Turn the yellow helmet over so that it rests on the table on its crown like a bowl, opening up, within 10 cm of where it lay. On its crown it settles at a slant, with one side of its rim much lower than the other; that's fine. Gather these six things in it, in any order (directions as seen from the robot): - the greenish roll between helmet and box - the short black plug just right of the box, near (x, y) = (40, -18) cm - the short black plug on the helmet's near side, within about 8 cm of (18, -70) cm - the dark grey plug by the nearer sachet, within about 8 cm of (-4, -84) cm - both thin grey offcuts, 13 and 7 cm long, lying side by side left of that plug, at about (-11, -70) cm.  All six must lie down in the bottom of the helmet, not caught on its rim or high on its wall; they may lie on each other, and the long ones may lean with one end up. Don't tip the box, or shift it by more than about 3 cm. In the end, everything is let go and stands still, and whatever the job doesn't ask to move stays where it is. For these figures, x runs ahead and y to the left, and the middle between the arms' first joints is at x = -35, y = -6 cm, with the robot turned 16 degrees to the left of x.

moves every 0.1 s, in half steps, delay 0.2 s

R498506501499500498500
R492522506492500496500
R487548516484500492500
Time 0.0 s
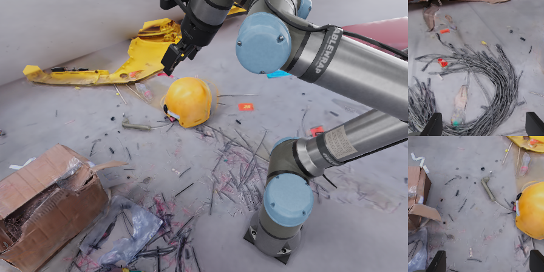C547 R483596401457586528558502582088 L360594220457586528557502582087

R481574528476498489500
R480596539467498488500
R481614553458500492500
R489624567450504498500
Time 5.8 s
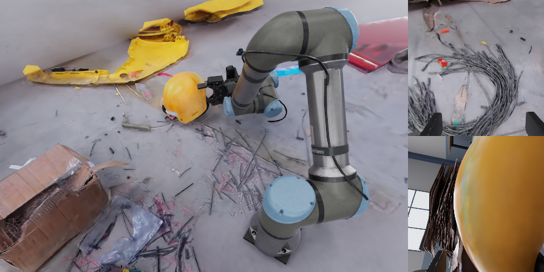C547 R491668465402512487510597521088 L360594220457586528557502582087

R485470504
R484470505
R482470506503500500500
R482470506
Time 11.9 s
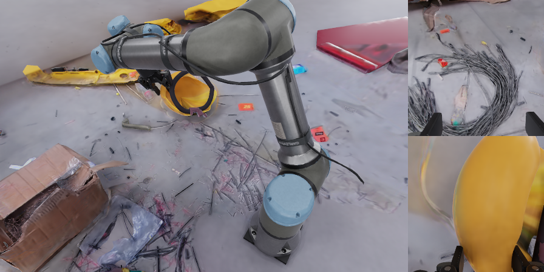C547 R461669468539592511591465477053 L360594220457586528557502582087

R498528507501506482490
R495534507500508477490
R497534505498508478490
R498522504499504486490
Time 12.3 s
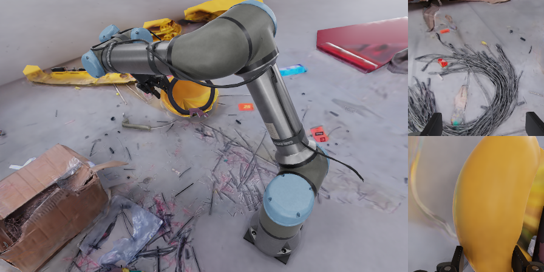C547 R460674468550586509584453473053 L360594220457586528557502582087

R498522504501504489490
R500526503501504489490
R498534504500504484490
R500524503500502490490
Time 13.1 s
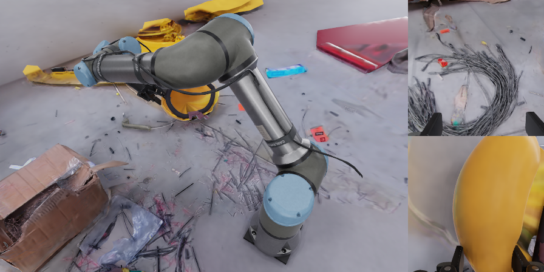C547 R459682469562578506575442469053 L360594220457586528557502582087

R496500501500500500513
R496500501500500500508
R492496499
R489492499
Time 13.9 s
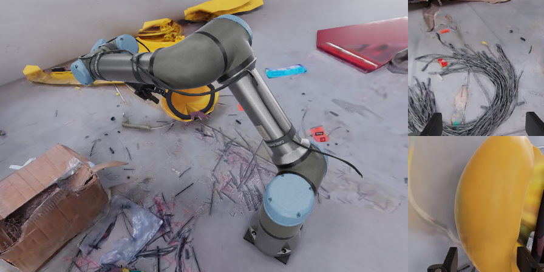C547 R458680470563578506575441469066 L360594220457586528557502582087

R492494499
R482486496
R475478497
R476480496
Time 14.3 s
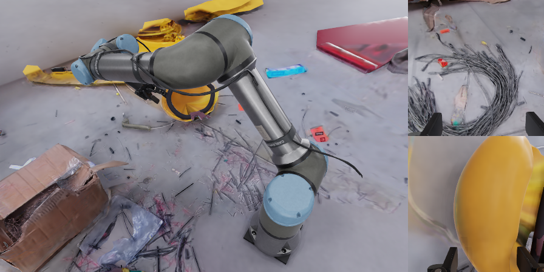C547 R458679470563578506575441469066 L360594220457586528557502582087

R478478497
R479478496
R480476498500500500460
R482476496500500500460
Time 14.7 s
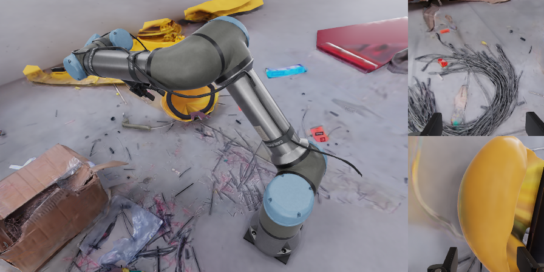C547 R453675469563578506575441469066 L360594220457586528557502582087

R488486497500500500460
R493496498500500500475
R499502498500500500490
hold
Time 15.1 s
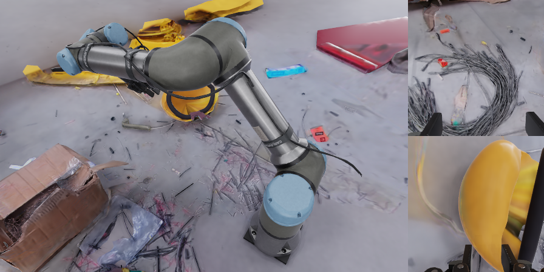C547 R451671469563578506575442469029 L360594220457586528557502582087

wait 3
R493506495497498502500
R475516479492490509500
R447530455484476518500
R421540430478464527500
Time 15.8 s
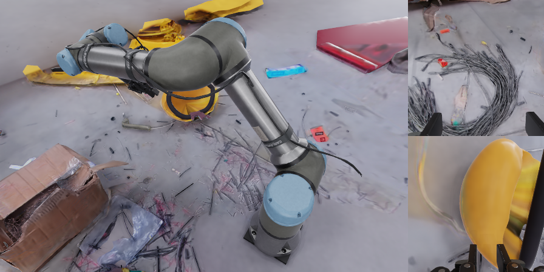C547 R450672468562578506576442471024 L360594220457586528557502582087

R402546412472452535500
R393548393470442539500
R389544382471434544500
R392536373473430544500
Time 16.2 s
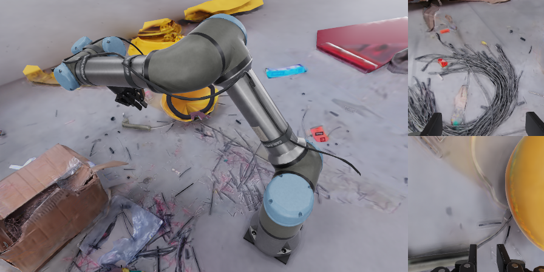C547 R435680455546589506589454498024 L360594220457586528557502582087

R402526373476430544500
R417518379481434540500
R434508391484442535500
R453502415490454529500
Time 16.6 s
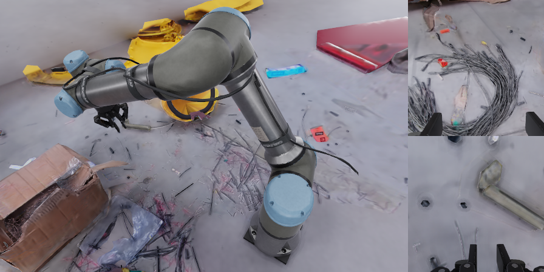C547 R416687432517598504589483543024 L360594220457586528557502582087

R471498447494470518500
R487498477499486508500
R496496495
hold
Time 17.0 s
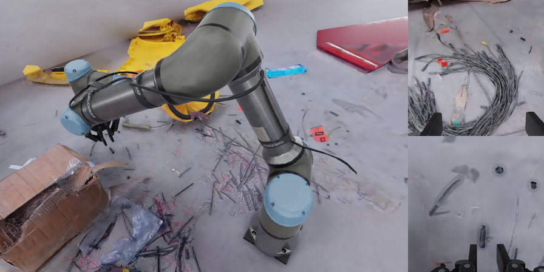C547 R408688418501600500575500566024 L360594220457586528557502582087

R501496502
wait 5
R500524500500506500500
R505570496500516500500
R506592495499520498500
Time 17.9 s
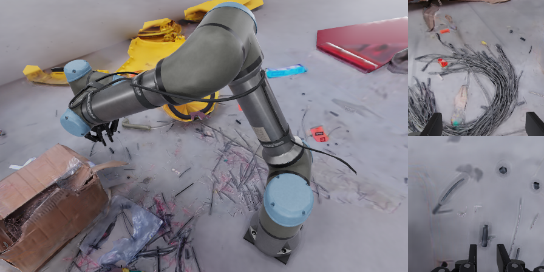C547 R408688418500600500575500566024 L360594220457586528557502582087

R506564495499514498500
R500522497
R502504499
hold
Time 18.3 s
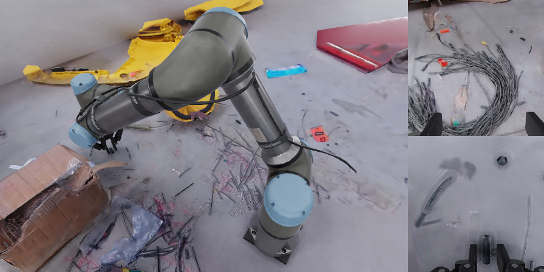C547 R409700417500600500581500559024 L360594220457586528557502582087

hold
R500504500500500500481
R500504500500500500481
R502504499500500500482
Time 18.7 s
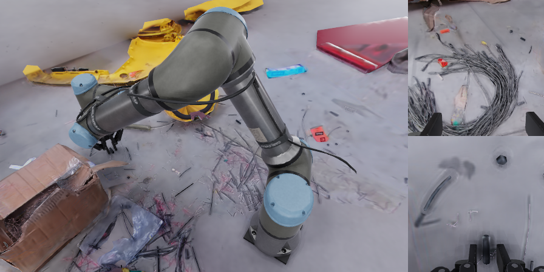C547 R409700417500600500581500559024 L360594220457586528557502582087

hold
R502498499
R502496499
R502484499
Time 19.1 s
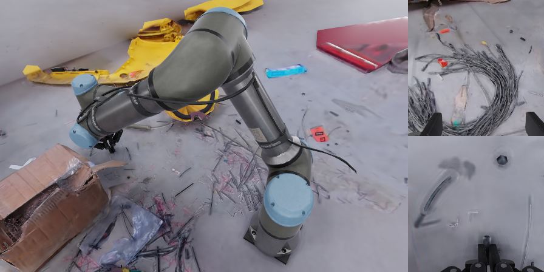C547 R409700417500600500581500559007 L360594220457586528557502582087

R500474500
R497464500500500500493
R496464501501500502493
R496462501500500503493
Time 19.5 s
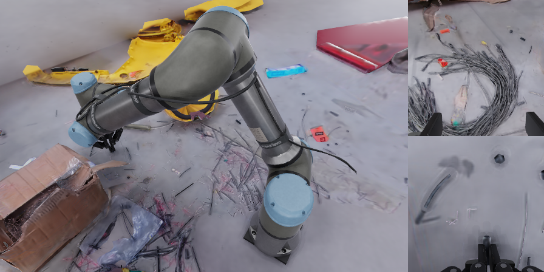C547 R409698417501600500581499559007 L360594220457586528557502582087

R497474500
R497486500
R498494501
R498496501
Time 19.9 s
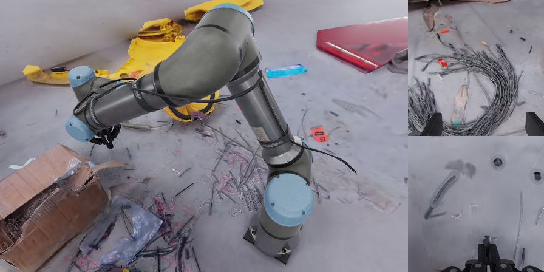C547 R409693417500600500581500559007 L360594220457586528557502582087

R498496501
R498496501
R498496501
hold
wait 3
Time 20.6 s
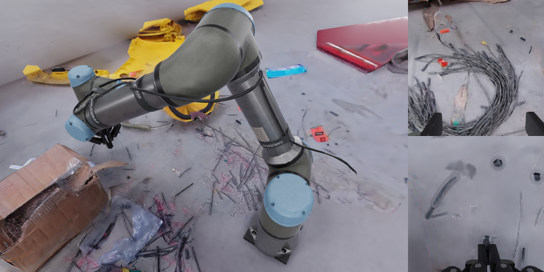C547 R409692417500600500581500559007 L360594220457586528557502582087

R517486522501500502493
R568448576504502512493
R646400642510506523493
R725362682519508534493
R664404620515506522493
R694402607520506522493
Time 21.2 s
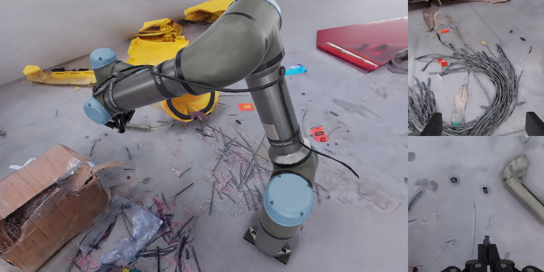C547 R425680434490599504582506557007 L360594220457586528557502582087

R731398598526508520493
R708412583524506517493
R685430550523506513493
R666444529523506510493
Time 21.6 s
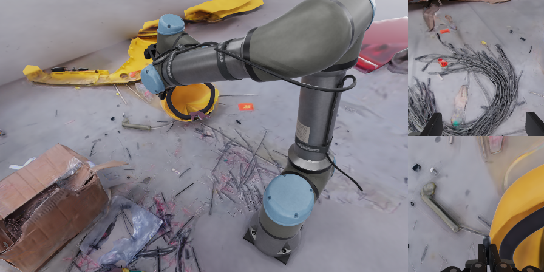C547 R464660455476595519583510555007 L360594220457586528557502582087

R672442527523508510493
R573476506511502504493
R518498501
R500504497
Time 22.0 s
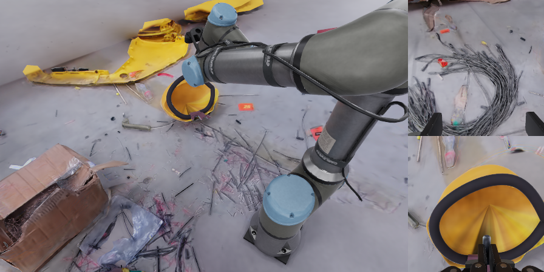C547 R493650461471590533584508553007 L360594220457586528557502582087

R502504499
R502504499
R502504499
hold
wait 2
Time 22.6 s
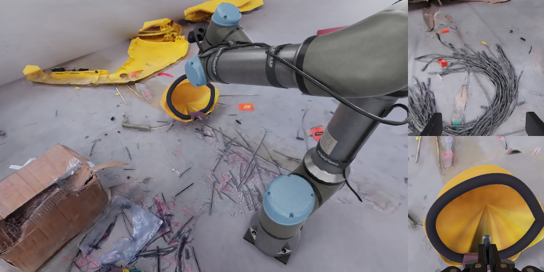C547 R494650461471590533584508553007 L360594220457586528557502582087

hold
R490518510
R470562534
R449620561
R436668574
R438688570
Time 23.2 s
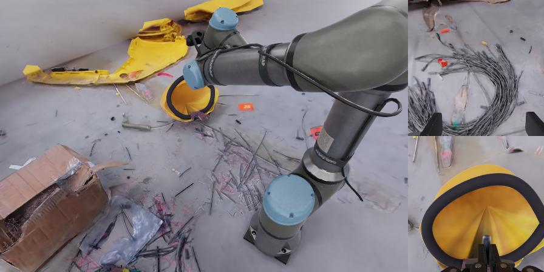C547 R491657465471590533584508553007 L360594220457586528557502582087

R451676551
R470624529
R486558511
R495512504
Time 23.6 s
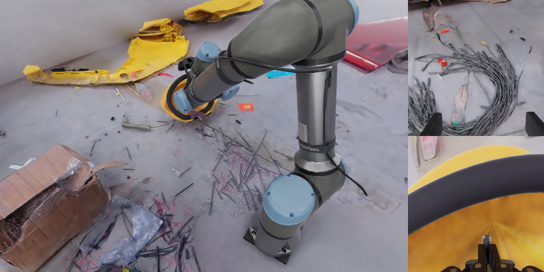C547 R481688476471590533584508553007 L360594220457586528557502582087

hold
hold
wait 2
R500498500500500500516
R499496498500500500516
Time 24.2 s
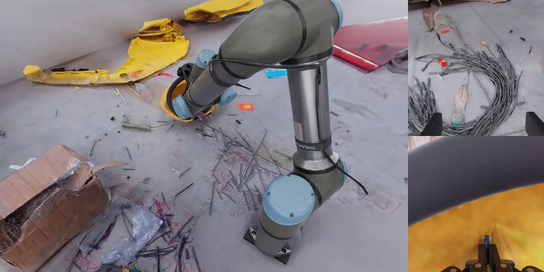C547 R480693477471590533584508553007 L360594220457586528557502582087

R499496498500500500517
R499496498500500500507
hold
hold
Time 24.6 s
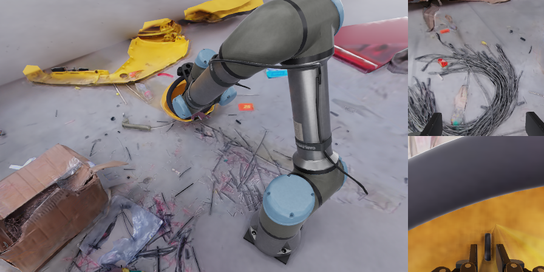C547 R480692477471590533584508553023 L360594220457586528557502582087

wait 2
R505464496
R515398483
R518372478
R513414484
R505476496
